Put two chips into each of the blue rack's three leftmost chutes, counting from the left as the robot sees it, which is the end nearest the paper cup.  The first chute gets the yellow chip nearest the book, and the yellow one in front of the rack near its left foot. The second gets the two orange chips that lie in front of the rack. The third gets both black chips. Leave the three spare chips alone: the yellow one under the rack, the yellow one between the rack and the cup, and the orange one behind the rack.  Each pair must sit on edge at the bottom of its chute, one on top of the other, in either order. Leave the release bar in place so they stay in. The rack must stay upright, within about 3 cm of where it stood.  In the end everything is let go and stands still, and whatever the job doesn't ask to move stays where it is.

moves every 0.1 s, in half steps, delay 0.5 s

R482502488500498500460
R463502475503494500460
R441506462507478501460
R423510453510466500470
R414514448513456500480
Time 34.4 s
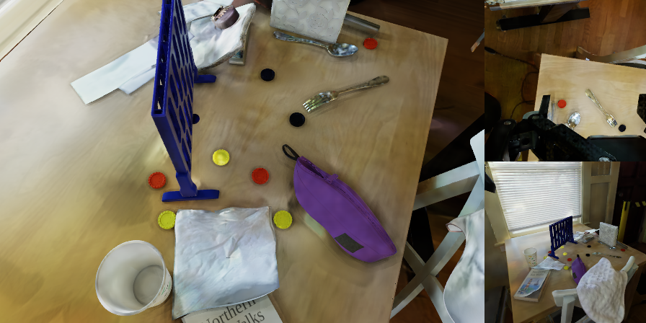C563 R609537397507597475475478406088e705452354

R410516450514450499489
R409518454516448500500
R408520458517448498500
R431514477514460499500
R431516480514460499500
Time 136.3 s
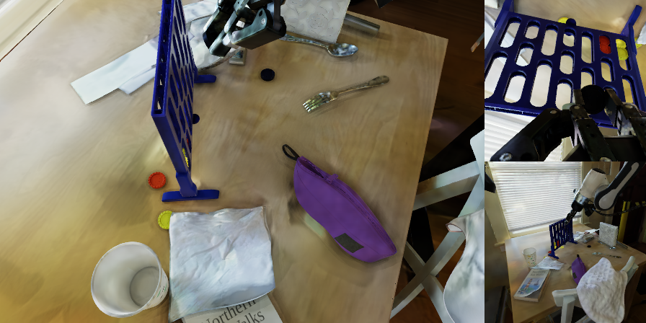C563 R486571329440580494520509402029e618464352

R459506503493510515490
R462506505496510512490
R464506509494510511490
R467506506494510511490
R467506506494510511490
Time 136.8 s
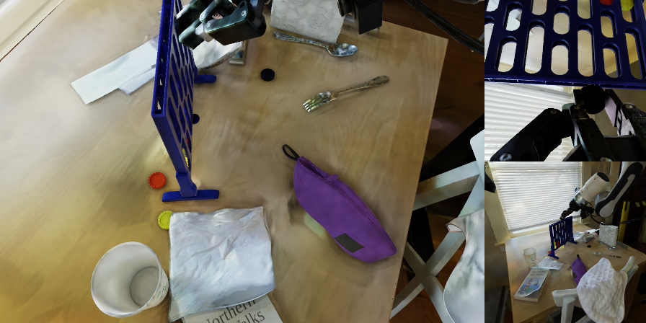C563 R479566326425565494510503401029e616468338

R474506507495508506490
R478504508496508505490
R484502510496506502490
R486498511496506502490
R488498511496506502490
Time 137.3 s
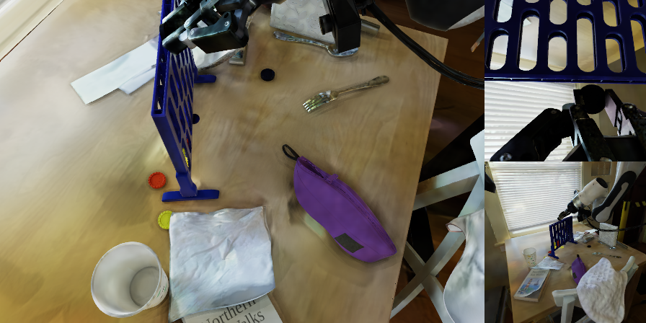C563 R475567325420560495507502400029e613473332

R490500512496506502490
R491502511497506500490
R494502508
R496502505
R497502503
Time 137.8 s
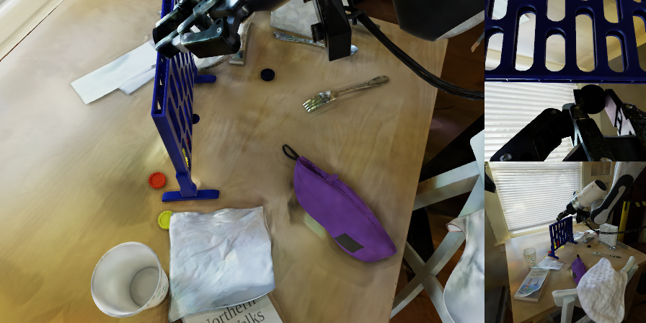C563 R473567324419558495507501400029e612476330

hold
hold
hold
R497502500
R494506501
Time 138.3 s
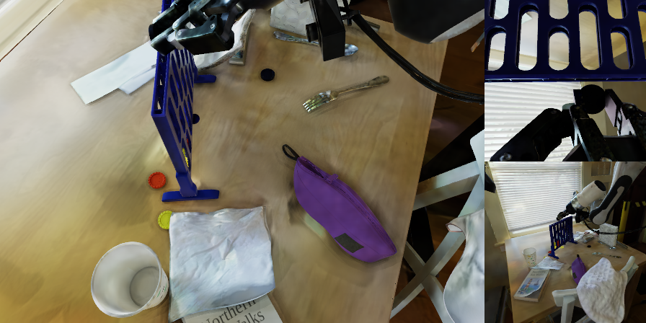C563 R472567326418558496504500400029e612476330

R496508499
R498510499
R500510497
R498510496
R498508496
R498508496
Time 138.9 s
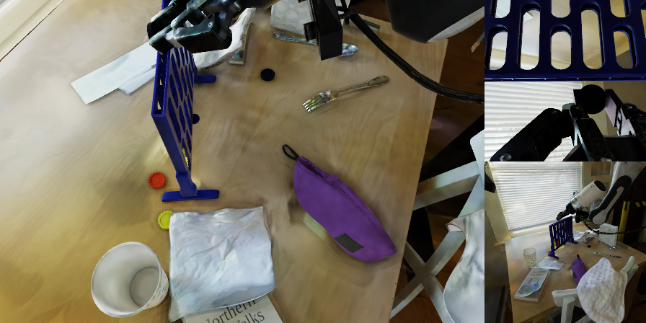C563 R471567326418557497504500400029e611477330

R500508497
R500508497
R500508497
R500506497
R498504496
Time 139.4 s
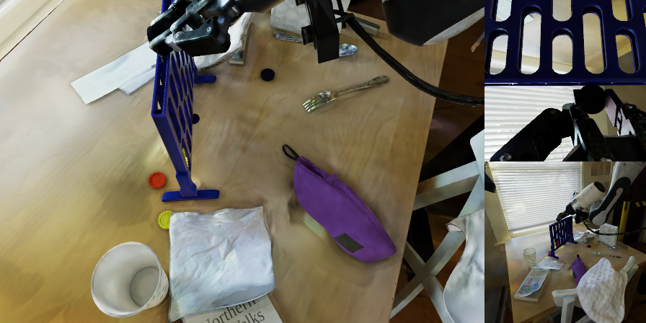C563 R471569326418558497504500400029e611478330

R498502496
R499502494
R501502496
R501502496
hold
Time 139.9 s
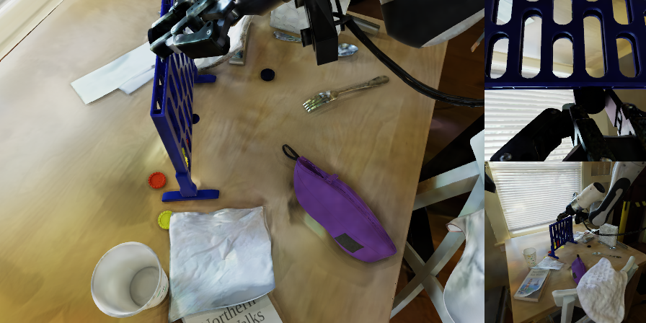C563 R471570326418558497504500400029e610478330

hold
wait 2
R503498500
R504498501
R504498501
R504498501
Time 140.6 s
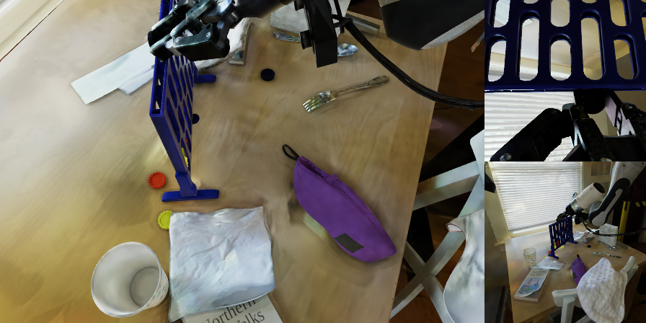C563 R471570326419558497504500400029e610478330

R504498501502500501517
R504498501502500501517
R506500499502500501517
R506500499502500501511
R506502499
R506502502
R506502505
R505500504
R503500503
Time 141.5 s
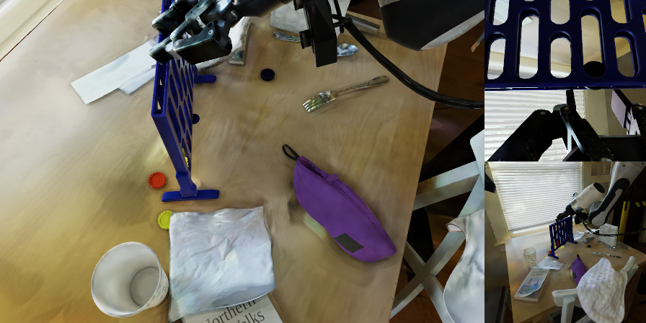C563 R470570326418557497503499400045e610478330

R502498501
hold
hold
R500490500
R500482500
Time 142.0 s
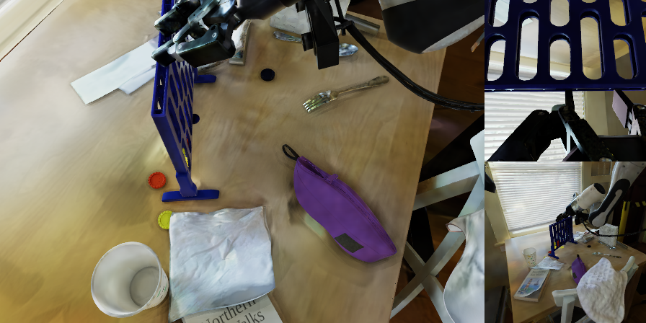C563 R471570326418557497503500400046e610478329

R500472500
R501460498
R525464507
R549474519
R563494528509490489500
R567508531516478480500
R563518533521468474500
R558522540527464470500
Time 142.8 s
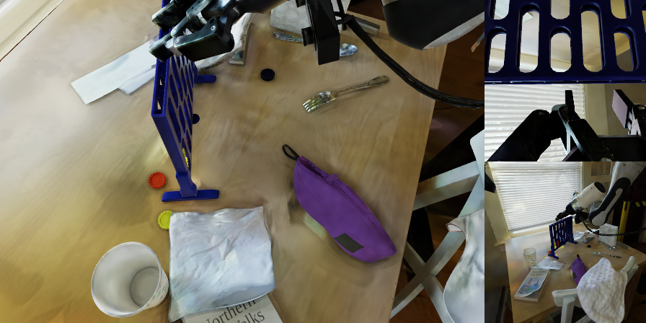C563 R471567326417556497503500400046e611477330

R553520546530464470500
R549520545531462471500
R547524543531462471500
R545526547533460472500
R542532550534460474500
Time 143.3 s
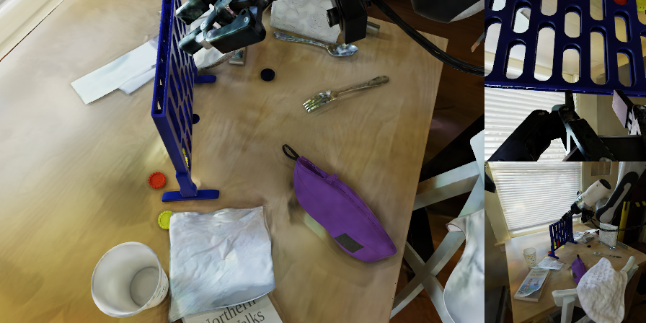C563 R479570330422563494514507401046e614472337

R542536553534458474500
R539546550534458474500
R538554549533458472500
R535560549531460471500
R531560551530462473500
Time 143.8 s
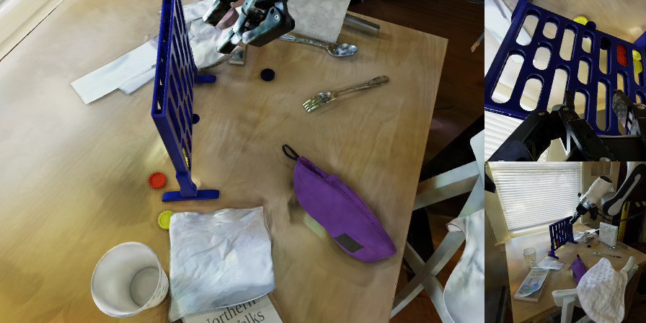C563 R488578338438578490538518409046e614468362

R525558551530462473500
R520556552530462473500
R514556553530462473500
R511556553529462474500
R507556555529464474500
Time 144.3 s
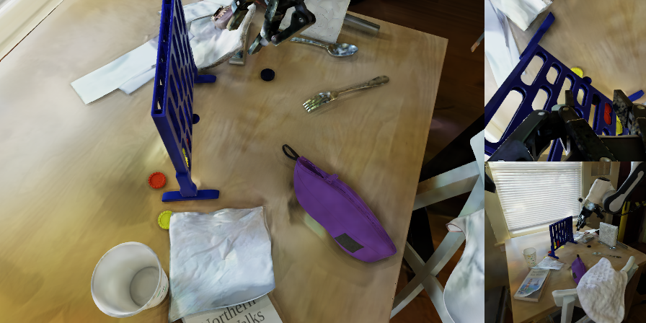C563 R497590348455589493564527427046e616469376

R504558555531464474500
R501556555533462475500
R497556554535462477500
R493556553536462478500
R490554554537462476500
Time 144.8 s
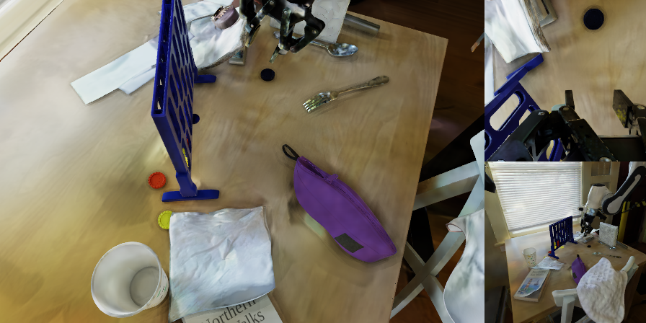C563 R505603356473596501584524450046e613474380

R487550551536462478500
R482542547535466479500
R477528544530472486500
R473520540523480491500
R473514537519486495500
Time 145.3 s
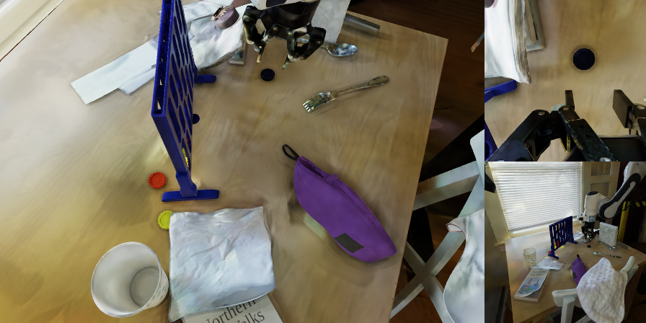C563 R511615362488599511595515473046e608480381

R471510536518490497500
R472508534517492498500
R472506531516492500500
R473504530516494500500
R475504531514494499500
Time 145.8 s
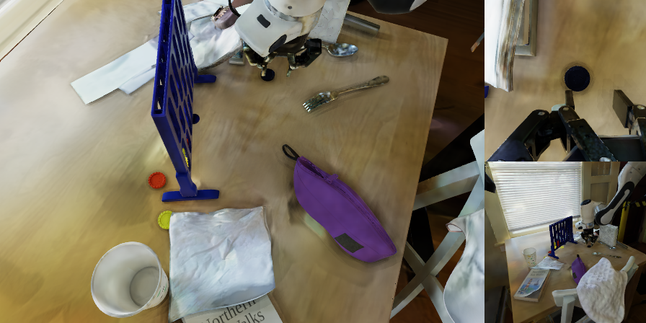C563 R514626366498597524600503496046e602487377

R473500530514496499500
R472494529512496502500
R472488529512498504500
R472486529512500504500
R472484529510500503500
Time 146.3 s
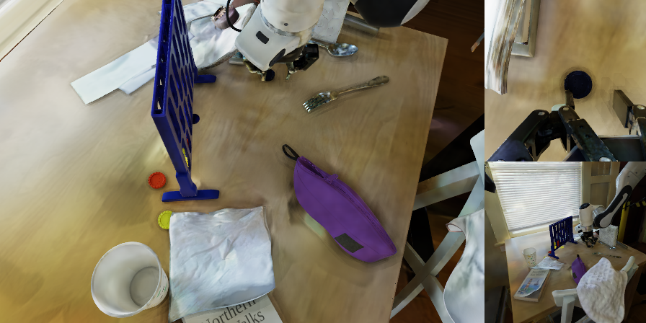C563 R514630367500596528600499502046e600491376

R471484526510500503500
R475486521507500503500
R486492511506502502500
R493498505
hold
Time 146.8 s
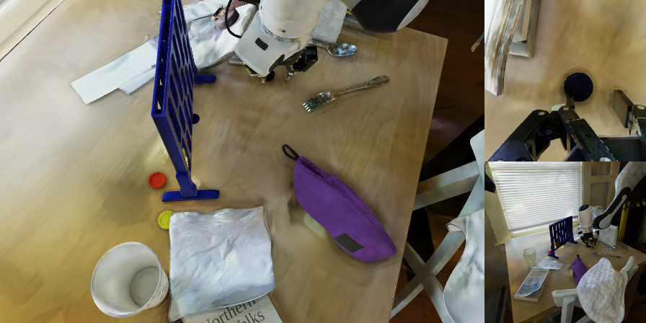C563 R514632368501595530600498504046e599492376

hold
hold
hold
hold
hold
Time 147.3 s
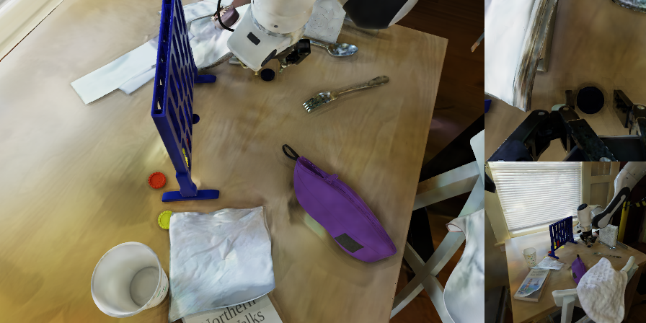C563 R511630371500594534600499504046e599493375

R504502498
R504506498
R504510498
R504514498
R503516497
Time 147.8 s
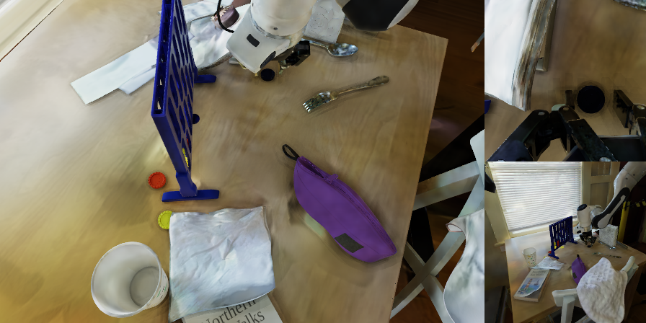C563 R511630371500594534600499503046e598493375

R501516498
R498512499
R497508500
R494504501
R494504501
R494502501
R497504500
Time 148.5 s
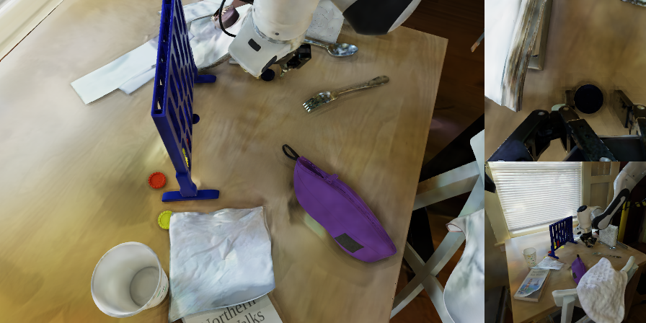C563 R512632371500594534600499503046e598494375

R497504500
hold
hold
R497500497
hold
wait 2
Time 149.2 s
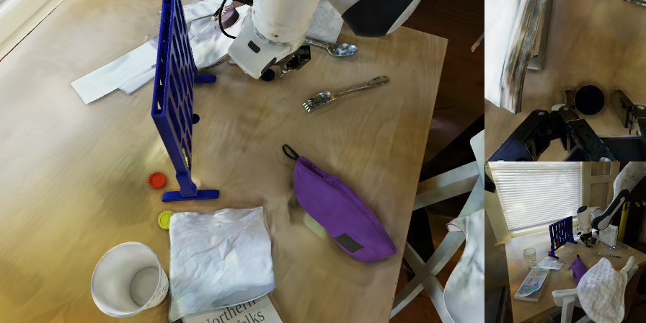C563 R511633371500594535600498503046e598495375

hold
R501500498499498502460
R503500500500500500460
R503500500500500500460
R504502501500500500467
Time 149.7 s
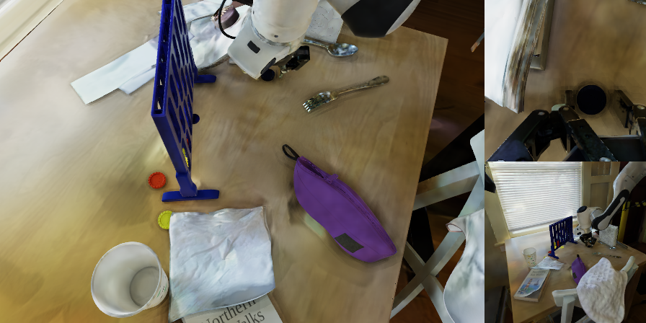C563 R511633371500594534600499503046e598495375

R507498501500500500471
R507498501500500500471
R507498501500500500471
R507498501
R507498501
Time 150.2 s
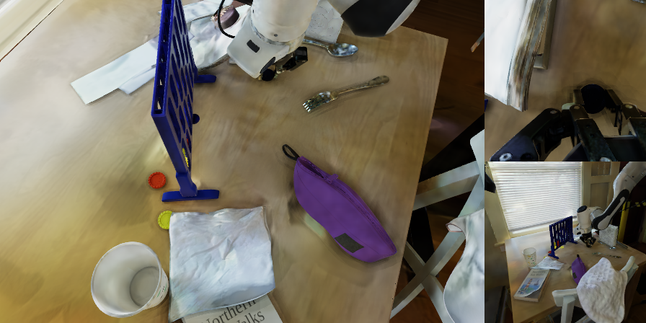C563 R510633371499594534600500503029e598495375

R507498501
R507498501
R507484501
R507468501
R514448499496504502490
R520430498492510506490
R525416492481522513490
R530410486474530520490
R529406480470536522490
R527406476468538523490
